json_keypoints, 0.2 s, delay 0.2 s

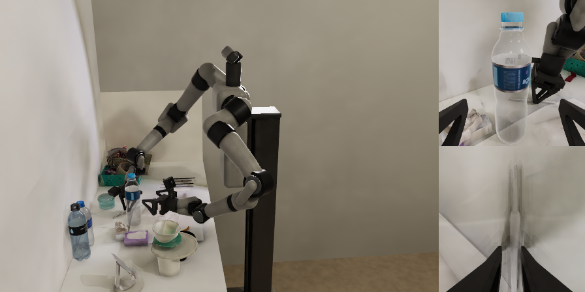R 489 -94 17, 18 17 -97, 72 -69 1, 18. L 369 75 150, 81 -59 3, -59 -81 -1, 89. Base. Camera 281 1641 935, -11 -93 -34, -99 12 0
{"right": {"points": [467.5, -115.1, 133.4, 474.7, -80.9, 17.0, 502.4, -107.4, 17.2]}, "left": {"points": [272.4, 145.1, 146.0, 337.5, 30.6, 149.5, 401.4, 118.6, 150.2]}, "base": [0.0, 0.0, 0.000]}

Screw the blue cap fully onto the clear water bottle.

{"right": {"points": [448.4, -134.0, 191.9, 452.4, -98.6, 75.6, 483.4, -122.4, 76.0]}, "left": {"points": [272.3, 145.1, 146.0, 336.9, 30.0, 149.4, 401.6, 119.0, 150.1]}, "base": [0.0, 0.0, 0.001]}
